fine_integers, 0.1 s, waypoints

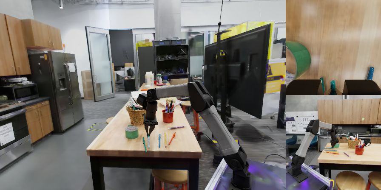R 459 11 29, 27 -9 -96, -75 -64 -15, 6. Camera -58 659 425, 63 -75 -19, -77 -64 -4
45874,1065,2939,-27805,13103,-4477,616

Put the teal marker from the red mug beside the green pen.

45211,1556,1539,-27802,13011,-4182,0
